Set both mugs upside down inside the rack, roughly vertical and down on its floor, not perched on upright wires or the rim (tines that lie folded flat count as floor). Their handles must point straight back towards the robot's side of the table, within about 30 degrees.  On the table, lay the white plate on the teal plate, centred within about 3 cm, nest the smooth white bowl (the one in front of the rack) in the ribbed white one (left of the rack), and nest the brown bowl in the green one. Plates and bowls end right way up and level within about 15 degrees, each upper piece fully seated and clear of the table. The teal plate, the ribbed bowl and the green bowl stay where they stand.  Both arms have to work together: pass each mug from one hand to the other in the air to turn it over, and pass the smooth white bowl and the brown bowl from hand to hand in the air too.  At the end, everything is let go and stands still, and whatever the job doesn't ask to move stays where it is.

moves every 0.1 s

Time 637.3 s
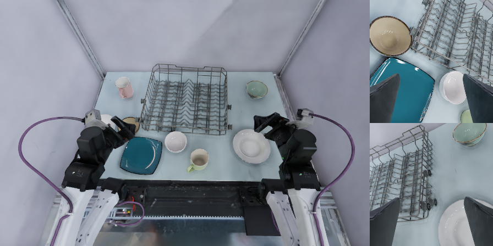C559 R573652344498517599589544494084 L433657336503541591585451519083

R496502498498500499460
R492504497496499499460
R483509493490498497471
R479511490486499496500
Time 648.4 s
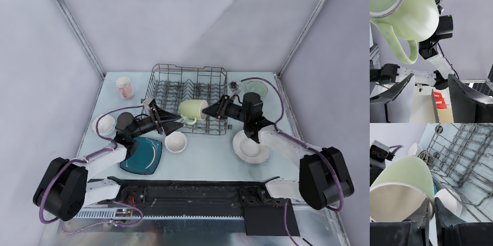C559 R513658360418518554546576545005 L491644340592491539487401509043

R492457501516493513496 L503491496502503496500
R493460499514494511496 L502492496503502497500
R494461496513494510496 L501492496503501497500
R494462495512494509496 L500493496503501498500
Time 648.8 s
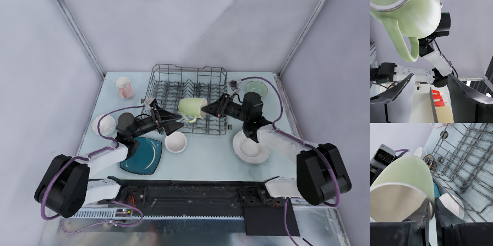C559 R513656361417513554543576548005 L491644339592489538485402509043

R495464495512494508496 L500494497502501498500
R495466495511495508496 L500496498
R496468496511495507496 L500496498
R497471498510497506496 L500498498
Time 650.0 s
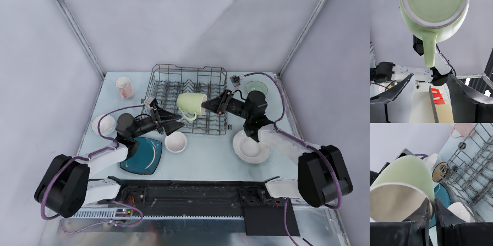C559 R511646360413501549534574558005 L491642339592487537483402507043

R501505502
R500505501
R500505501
R500505501
R500504501
R500503501
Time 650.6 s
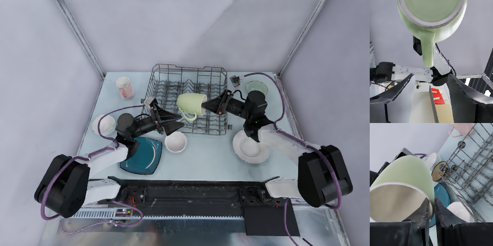C559 R511647360413501550534574558005 L491642339592487537483402507043

R500502501
hold
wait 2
L501501500502499500500
L503502501504499499500
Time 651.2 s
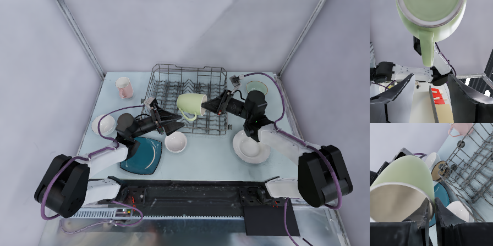C559 R511647360413502550535574558005 L492643338592487536483402507043

L508503503507498498500
L512502505510497497500
L510499506510496497500
L508494507510495497500
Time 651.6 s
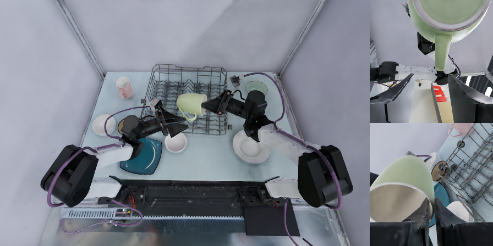C559 R511647360413502550535574558005 L495646338593486534483402505043

L506491507510495497500
L507491508509495497500
L508492509508495497500
L505490509508495497500
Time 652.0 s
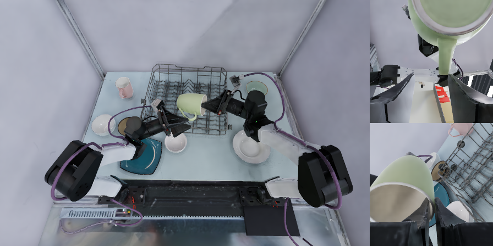C559 R511647360413502550535574558005 L498647338592484535482402502043

L505487510507496497500
L506485510507496498500
L506485510506496498500
L506485509506497498500
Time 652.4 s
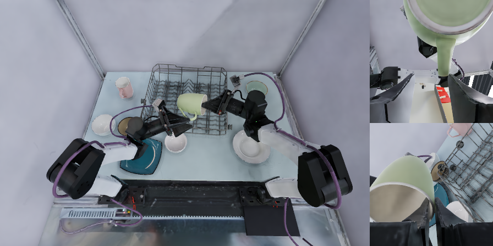C559 R512648360413502550535574558005 L499646338592482535481402500043

L503487510505496498500
L502488511505496498500
L501488510505497498500
L501487509505497498500
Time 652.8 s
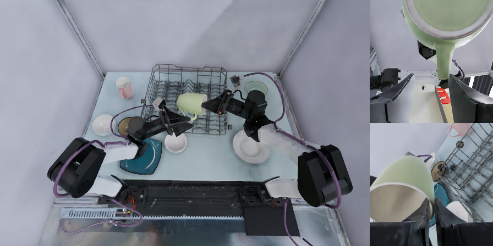C559 R512648360413502550535574558005 L500646339592482536481402499043

L501488507505497498500
L500491504504498499500
L500495502
L500497500
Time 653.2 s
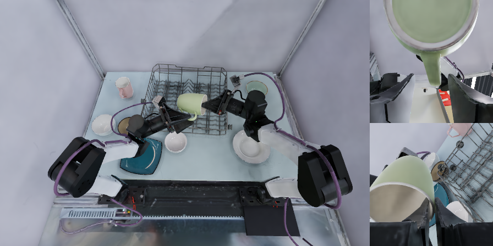C559 R512648360413502550535574558005 L500644341591480537480402495043

hold
hold
hold
L499499499500500500460
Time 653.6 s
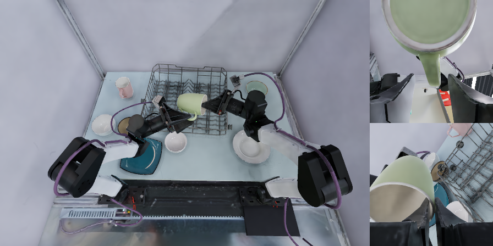C559 R512648360413502550535574558005 L500643341591480537480402495036

L500499499500500500460
L500499499500500500472
L500502499499500500488
L499502500499500500488
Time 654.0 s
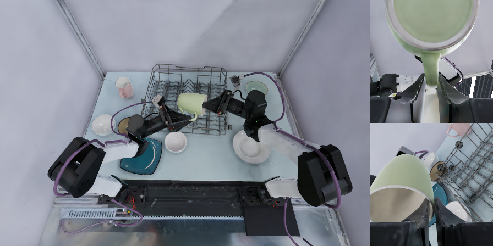C559 R512648361413502550535573558005 L500643341590479537480402494013

L500502500499500500488
L500502500
hold
L500502500
L500502500
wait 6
L500502500
hold
L500502500
R500500499500500501538 L500502500
R500500499500500501538
R500501500500500500532
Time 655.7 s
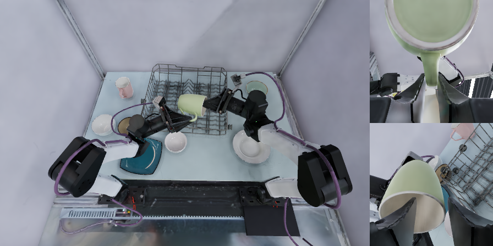C559 R511645361413499550533574558041 L500645341591482538481402498013

R501508499 L499495499
R501510499499500497500 L499492498504500498490
R501510499499500497500 L499492498504500498490
R500510499498500497500 L499492498504500499490
R501510499498500497500 L499492498504500499490
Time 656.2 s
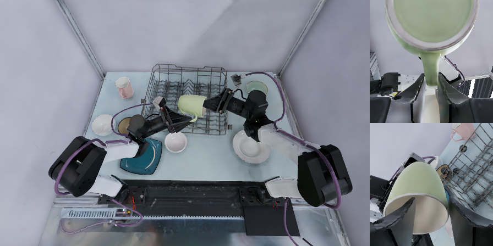C559 R511645361413499550533574558042 L500645342591482538481402498013

R502509499499500497500 L499492498504500499490
R510507494 L499492498504500499490
R517505489 L499492498503500499490
R525508481498501497500 L499493498503500499490
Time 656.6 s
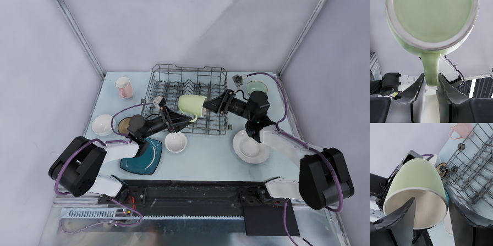C559 R514645359414500551534573558042 L500645341591482538482402497013

R530514477496502495500 L498493499
R520525476493503491500 L497497502503500502490
R510535477490504487500 L495501505502499506490
R494548482486506482500 L492509510502498512490
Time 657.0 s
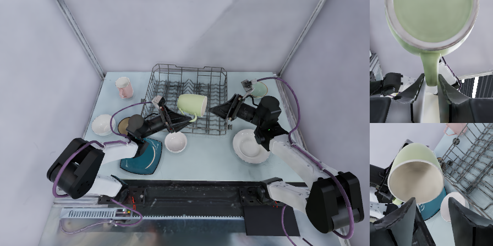C559 R520646352416505554541571557042 L499644341591482537483402493013

R485558486483509478500 L489516517501497518490
R487552493485509481500 L492515515499498516490
R491549498486511481500 L492520517499498520490
R493542502489513480500 L490526518498498524490
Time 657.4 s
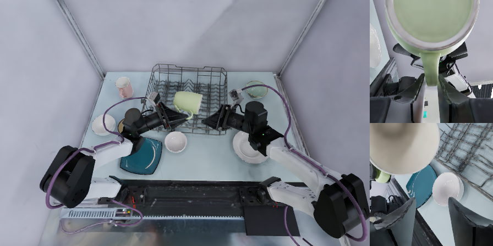C559 R514659347421527555555569546042 L496647346591494542498401489013

R489539502490513480500 L487531522498497528490
R487537500490512481500 L484532523498496530490
R493535503491513482500 L483536521497497531490
R496532504492513484500 L482539520497496532490
